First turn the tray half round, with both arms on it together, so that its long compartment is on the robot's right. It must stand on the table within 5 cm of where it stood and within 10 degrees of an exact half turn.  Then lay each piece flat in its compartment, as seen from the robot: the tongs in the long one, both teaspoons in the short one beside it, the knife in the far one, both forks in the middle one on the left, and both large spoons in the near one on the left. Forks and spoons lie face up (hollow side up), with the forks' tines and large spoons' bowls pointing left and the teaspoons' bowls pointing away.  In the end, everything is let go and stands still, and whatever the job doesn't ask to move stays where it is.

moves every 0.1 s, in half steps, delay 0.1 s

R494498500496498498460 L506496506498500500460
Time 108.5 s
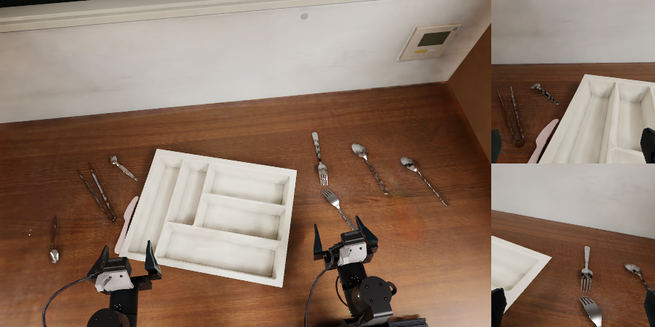C563 R548687305486512598597484516094 L426687292487511598599501513095

R488494497492498497460 L509494513496502500460
R478496494484496493460 L518494525490504501460
R470484494485496491460 L524488534486502503460
R464482494479496489460 L535482548480504503460
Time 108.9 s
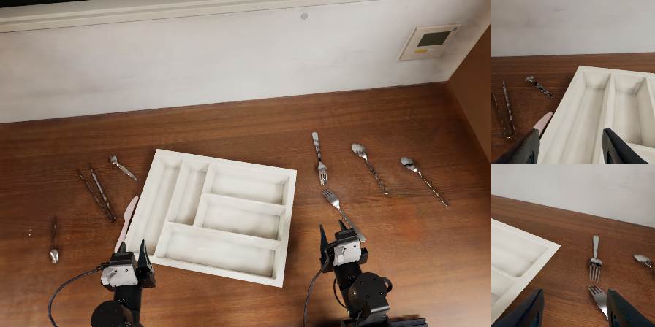C563 R544690304482521596596483522034 L429691294490519598599503510034

R464490494473498486476 L538470559478502502476
R466492494471500486494 L540470567476502502494
R468492496471500488500 L541474569474504502500
R470492498471500490500 L543474571474504502500
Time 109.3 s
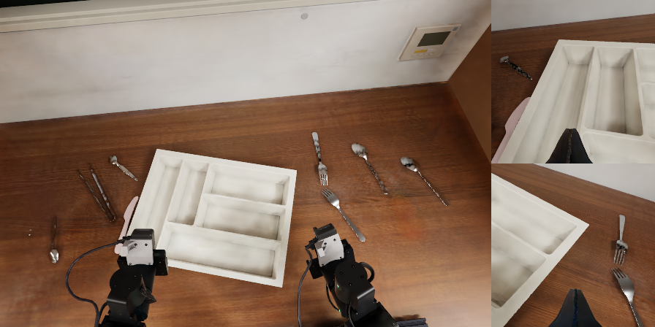C563 R536693301478542588592480533000 L437694303495540592600507502000

R468492500471498490500 L547478571470506502500
R464492500471496490500 L549484572468508502500
R460494499471496490500 L549480574470508500500
R458494499470494492500 L553482574470510498500
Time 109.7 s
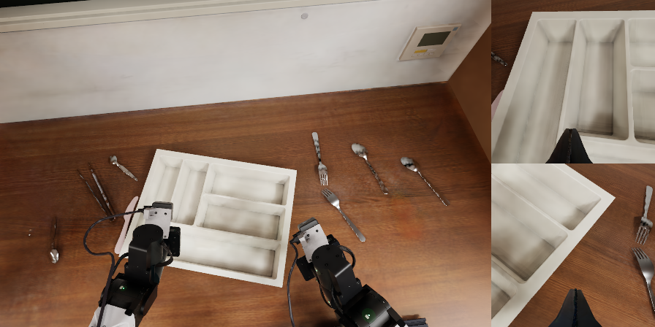C563 R530697299479563575588479542000 L444698312496563578599511496000

R456496499470494492500 L559486574470512498500
R454496497468492494500 L563488575470514496500
R448500496468490496500 L563492575468514496500
R444504494466488496500 L563494575466514496500
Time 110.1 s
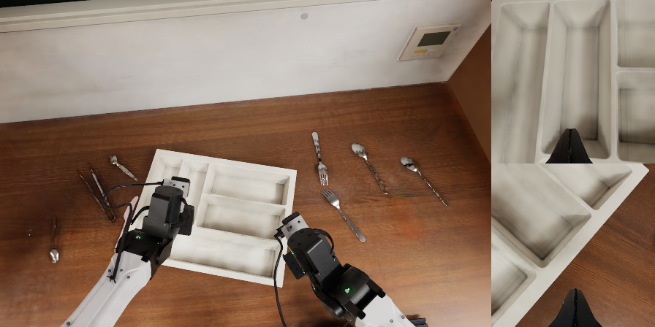C563 R525700298485580558584480550000 L451701321498581559599512488000

R442504494466486496500 L567498577466514496500
R440506492464486496500 L569500579468516496500
R440510492464486496500 L569504579470516496500
R454502495478490500500 L550498558484512495500
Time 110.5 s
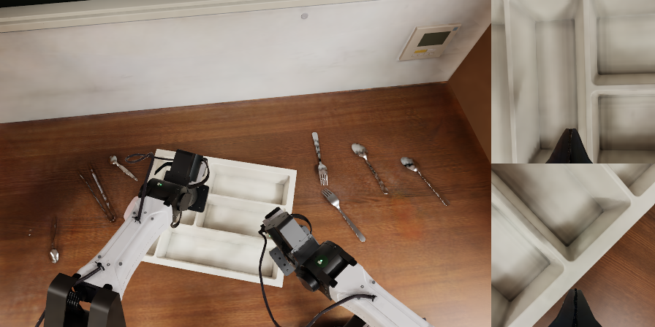C563 R519704296489592538580485559000 L459705330499593536598509480000

R456504495480492503500 L547502551488512493500
R458504493478492500500 L543500545486512495500
R456508495478492498500 L547504551486512497500
R464504498484494501500 L537506539490510497500
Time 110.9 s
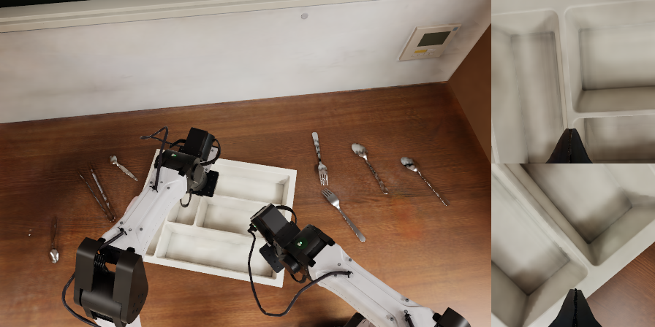C563 R514707295491597525577491563000 L464707337501597523597505475000

R470502498488494503500 L534506532494510496500
R472502498488494503500 L528504528496508496500
R474506498488494501500 L528506528496508498500
R476506498490494501500 L524508524494508498500
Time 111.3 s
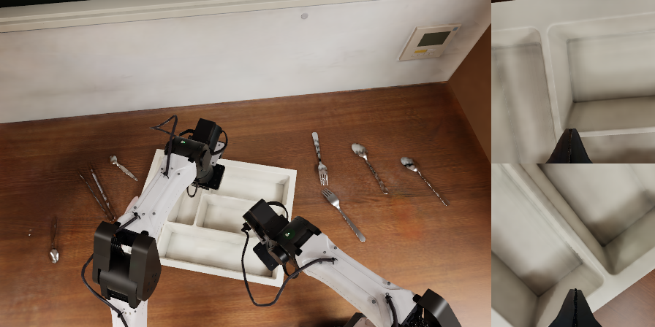C563 R511710295492598517576495565000 L467710340502599517596503473000

R478504498490494501500 L525508522496508498500
R476502498490492501500 L524506524496508498500
R476502500490492501500 L523506522496508498500
R478502500492492501500 L523506522498508496500
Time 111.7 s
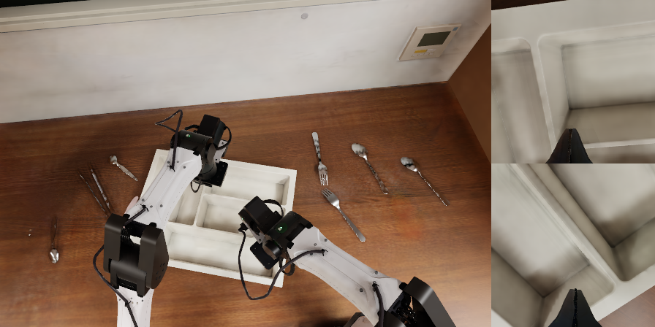C563 R510712294494599511575497566000 L468712343501599512596502472000

R480498501496492502500 L519504515500506496500
R484494501498494502500 L517498513502506496500
R484492501500494504500 L515494511502506498500
R484492503500494504500 L515496511502506498500
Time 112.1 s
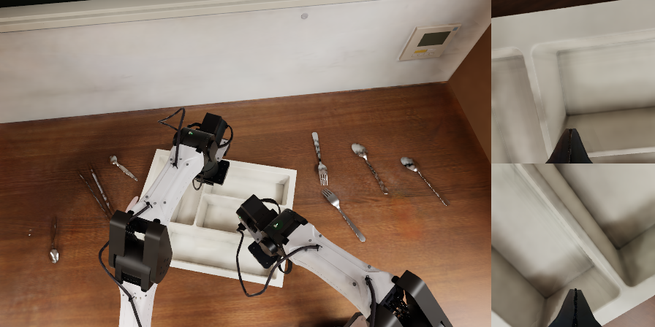C563 R509713294494599509575498566000 L469713343502599511596501471000

R486494501500494504500 L515498511502506498500
R488496501 L513500511
R494498500 L512500507
R496498500 L508498505
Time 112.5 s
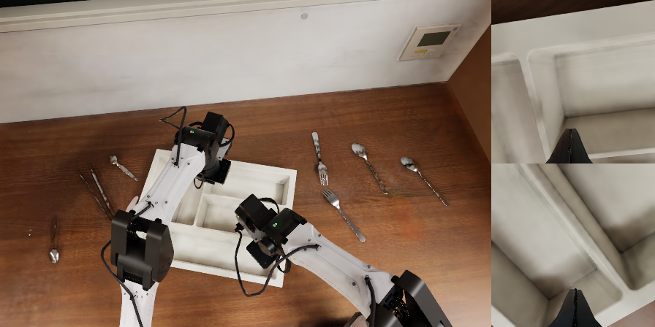C563 R507712294493599509573500568000 L470713344502599511595501470000

L504498502
hold
hold
hold
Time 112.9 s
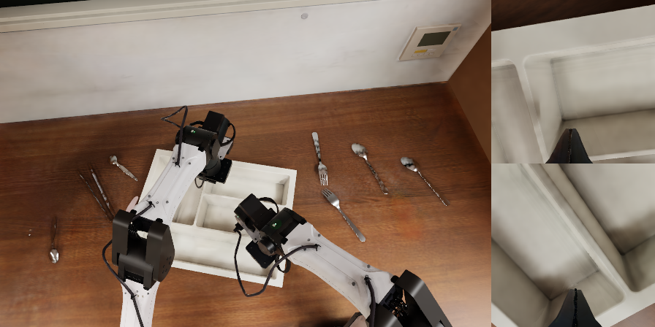C563 R507712294492599508573500568000 L471713345503599511595501468000

R500512496 L498518494494498502500
R501524488500498500500 L499534488490498503500
R499544486 L501554490486498505500
R503564482498498498500 L505564492484500505500
R509572481496498496500 L506562498486500505500
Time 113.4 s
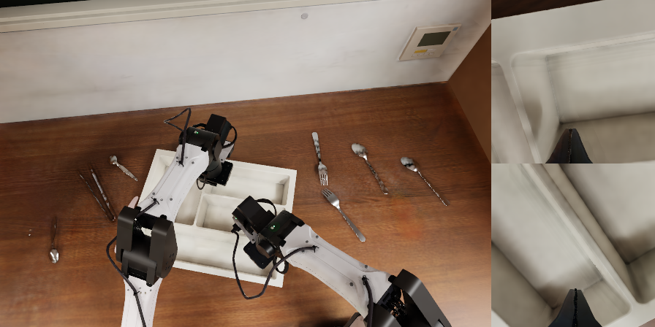C563 R505715295490599511572500570000 L471718344501600506595501468000

R513568481496498496500 L506554500488498503500
R513550489 L504532504492498501500
R513536493496502496500 L502516506
R518526499496506496500 L492504499496496502500
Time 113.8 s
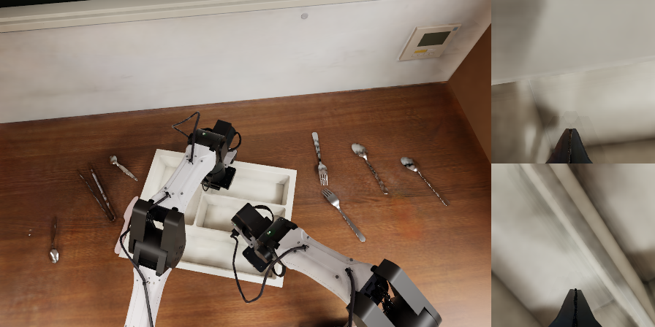C563 R504722294490599511571500571000 L472727343499600498595500467000

R528520504496510496500 L485500489494494502500
R535516510496514498500 L475500480492492503500
R541514515498516498500 L468500476490492503500
R541510517500518500500 L468494474490492503500
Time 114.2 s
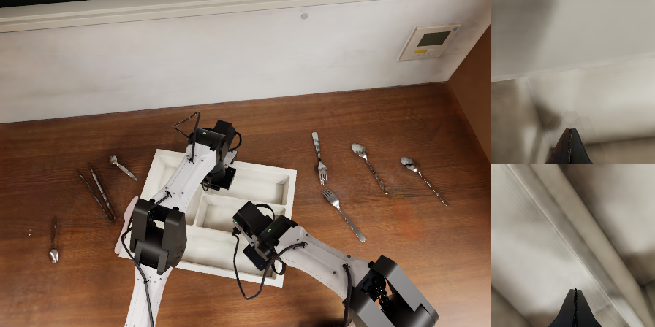C563 R505723296490599510573500569000 L472727342498600496595500467000

R539506515502518500500 L467488478492490503500
R543506521504520502500 L467484484494490504500
R546504533510524505500 L469482484494490502500
R557504550516530505500 L467482478492490503500
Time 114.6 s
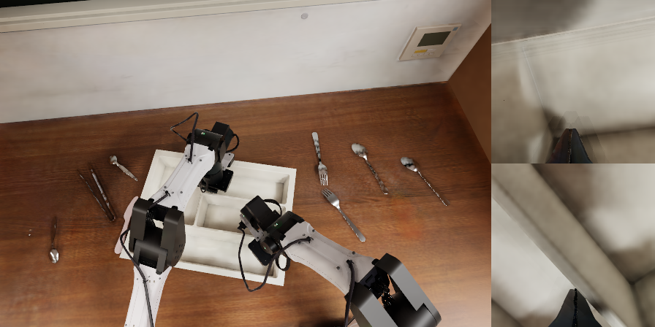C563 R508724298488599510577503564000 L469728340497600491595500469000

R562504558520532505500 L468482472490492503500
R562506560520532503500 L472482468490492503500
R560506560518530501500 L474482464490494505500
R558504564516530501500 L475482460488492505500
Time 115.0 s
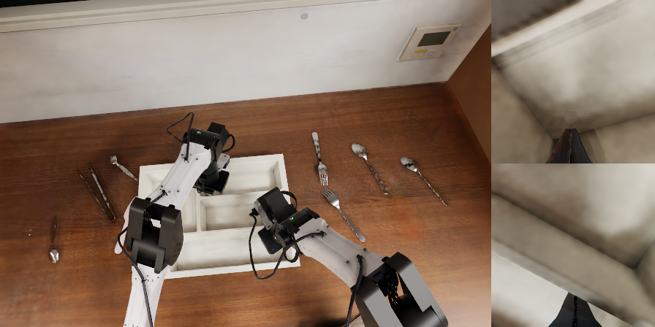C563 R513725307484597519584504554000 L466728338496599487596500470000

R557504568514530499500 L473480458488492505500
R551508574512528497500 L473478460490492503500
R543508581510526497500 L473476462492492503500
R524498592514522499500 L473474462494492502500
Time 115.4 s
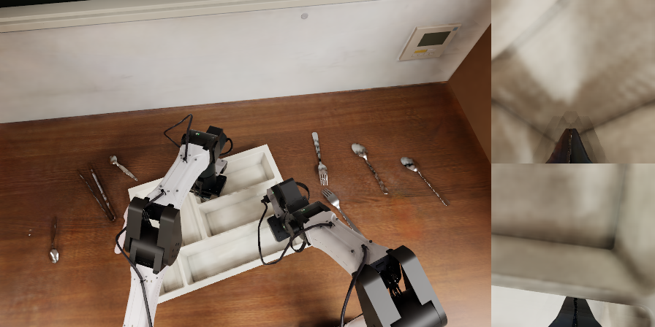C563 R519726316484596525590503544000 L464728333494598481596501471000

R512492595514516499500 L472474464494492502500
R500492592514512499500 L474476464494492502500
R496494590512512499500 L478478464496492500500
R490494588510510499500 L480476465498492500500
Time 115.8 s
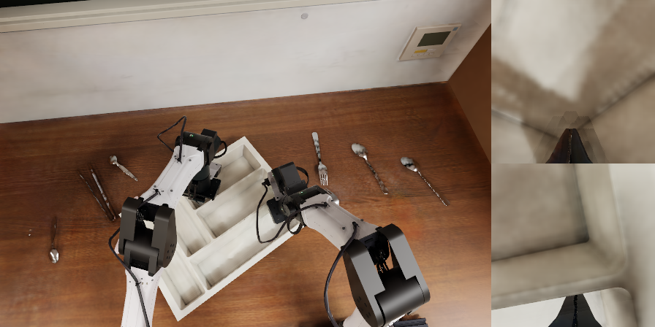C563 R518726329485594529592502540000 L460728329492597477596501473000

R486494587508508499500 L484476469502494498500
R482496585506506498500 L488476475506494496500
R478500583504506498500 L487476479506494496500
R473500576502504498500 L490476473506494496500
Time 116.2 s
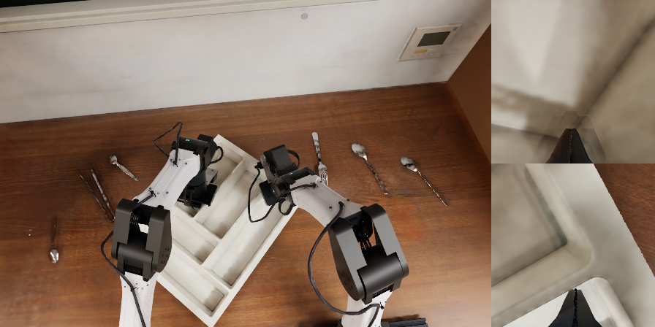C563 R514726342485594532592501539000 L457727325492596475597502474000

R469500568502502498500 L492478469508494497500
R466500558502500500500 L497478462508496495500
R457502547500498500500 L499478456508498495500
R453504539500496498500 L501480460510498495500
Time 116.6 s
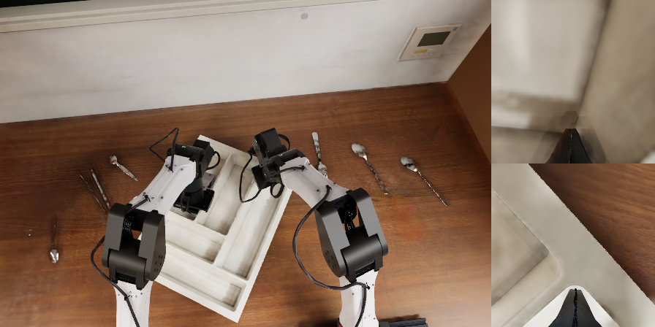C563 R509726353486594531592500539000 L456727321493597478597501474000

R451504537500496498500 L504482466510498495500
R458498531 L504486474508498497500
R464490528500498500500 L505490480506498496500
R477492516 L505490484506498496500
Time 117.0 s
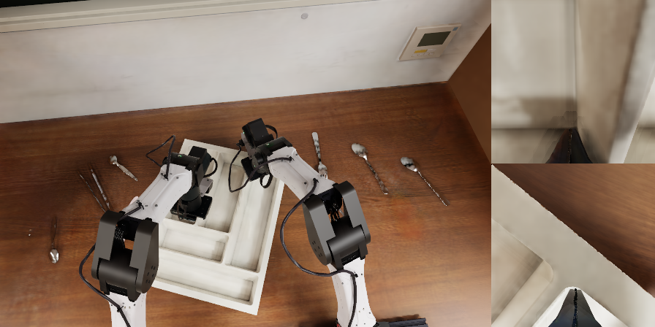C563 R502725358486595530591500542000 L455727317493598481597502474000

R483496511 L507488486504498496500
R509498489 L496484500502494496500
R530498470502504502500 L487482515500490498500
R528478472 L490462523502492496500
